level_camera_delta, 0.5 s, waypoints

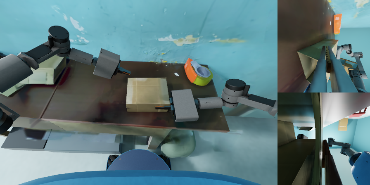R 87 486 237, -98 17 0, -1 -1 -100, 2. L -55 446 404, 88 47 0, 47 -88 0, 0. Base. Head 0 57. Camera 545, 0 84 54, 100 0 0

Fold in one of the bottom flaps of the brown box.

R500500500500500500498 L499518498500500500500 B500500500 E500500
